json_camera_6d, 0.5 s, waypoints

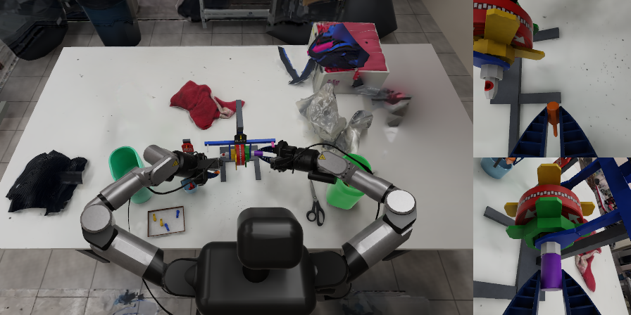R 101 -18 1181, -82 -13 55, -5 -95 -30, 22. L -88 62 1158, 58 20 79, 8 95 -30, 12. Camera 1157, -1 -51 -86
{"right": {"position": [0.101, -0.018, 1.181], "rotation": [-0.569, 0.271, -0.777, -0.045, -0.953, -0.299], "gripper": 0.022}, "left": {"position": [-0.088, 0.062, 1.158], "rotation": [0.813, -0.238, -0.531, 0.081, 0.950, -0.302], "gripper": 0.012}}

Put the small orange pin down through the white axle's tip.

{"right": {"position": [0.102, -0.018, 1.180], "rotation": [-0.568, 0.271, -0.777, -0.045, -0.953, -0.299], "gripper": 0.000}, "left": {"position": [-0.084, 0.027, 1.143], "rotation": [0.588, -0.431, -0.685, 0.321, 0.901, -0.291], "gripper": 0.000}}
